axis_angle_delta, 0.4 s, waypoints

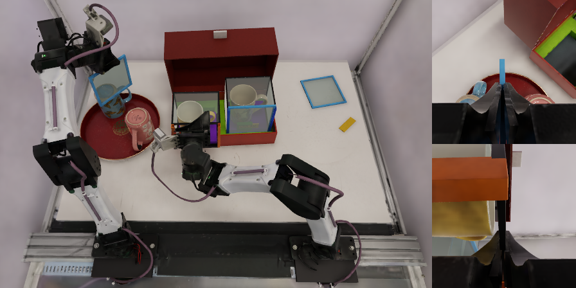R 333 58 245, 100 5 4, -3 -2 100, 2. L 494 332 312, 70 -54 -47, -64 -77 -6, 6. Camera -174 9 981, 49 2 -87, 1 -100 -1

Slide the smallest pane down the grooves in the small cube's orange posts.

right position: 8.3 1.6 -1.9; rotation: -0.29 0.26 0.92 3.0; gripper: 0.0
left position: -0.1 0.0 0.1; rotation: -0.28 -0.79 0.54 0.2; gripper: 0.0
